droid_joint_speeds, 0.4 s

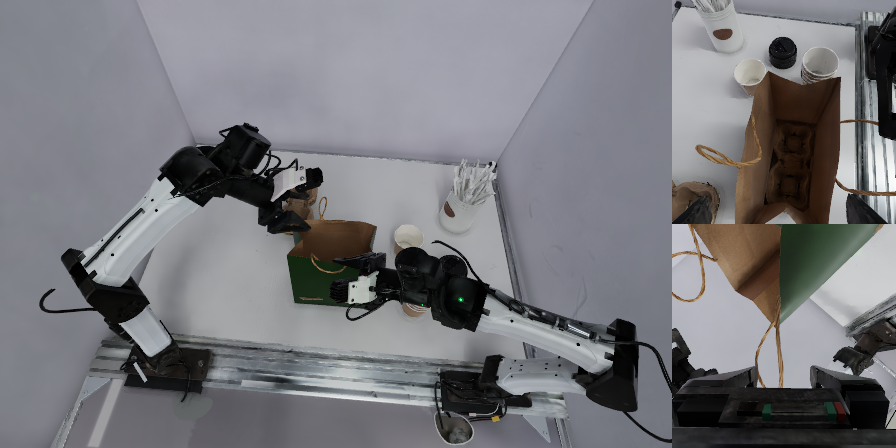R joints 68 71 60 -10 -3 -47, 149 -11 317, 30 88 -36, -74 -3 -67, 45. L joints -42 97 118 -70 28 28, 254 70 377, 12 -73 -68, -99 -16 -1, 75. Camera -163 -13 986, 54 2 -84, 8 -100 3

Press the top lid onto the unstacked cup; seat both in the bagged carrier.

[-0.47, -0.33, 0.15, -0.51, -0.36, 0.06, 0.42, 0.45, -0.59, -0.52, 0.38, 0.23, -0.23, 0.00]
